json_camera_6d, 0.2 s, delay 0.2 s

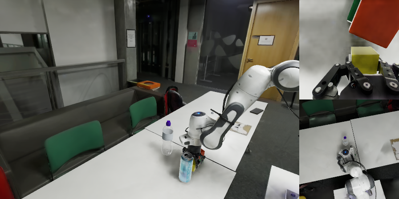R 255 394 974, -1 94 35, 78 23 -58, 50. Camera 748, 1 -94 -35
{"arm": {"position": [0.255, 0.394, 0.974], "rotation": [0.625, -0.272, 0.732, 0.781, 0.228, -0.582], "gripper": 0.050}}

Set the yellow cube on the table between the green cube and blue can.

{"arm": {"position": [0.255, 0.405, 0.977], "rotation": [0.624, -0.269, 0.734, 0.782, 0.227, -0.581], "gripper": 0.010}}
